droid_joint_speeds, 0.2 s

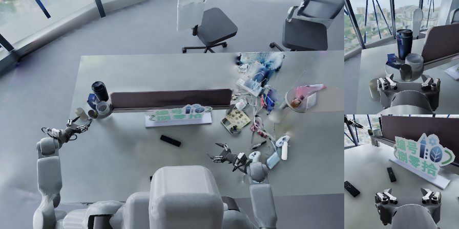R joints 78 -51 -119 115 21 -20 -54, 364 -277 173, 56 59 -57, 72 -69 0, 89. L joints 59 -31 -38 -76 -34 21 44, 566 506 229, 80 -35 -49, -40 -92 0, 85. Camera 17 -2 1394, 44 -3 -90, -4 -100 1

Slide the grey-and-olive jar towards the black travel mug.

[0.00, 0.00, 0.00, 0.00, 0.00, 0.00, 0.00, 0.00, 0.04, -0.02, -0.04, 0.00, 0.03, 0.00, 0.02, 0.03]
